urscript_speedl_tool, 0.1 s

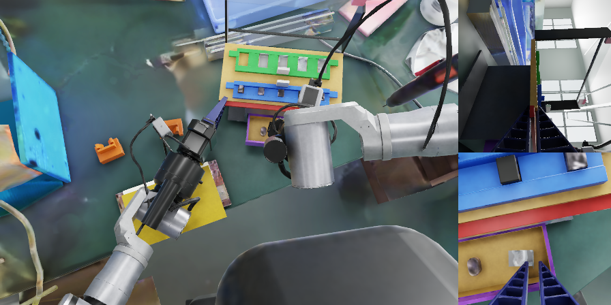R 150 847 248, 10 91 39, 96 1 -27, 13. L -12 813 318, 44 0 90, 0 -100 0, 8. Camera 919, 0 97 24, 100 0 0

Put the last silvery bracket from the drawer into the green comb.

speedl(in_tool([0.001, -0.001, 0.022, 0.00, 0.00, 0.00]), a=5) # right
rq_move(225) # right
speedl(in_tool([0.000, 0.000, 0.000, 0.00, 0.00, 0.00]), a=5) # left
rq_move(255) # left
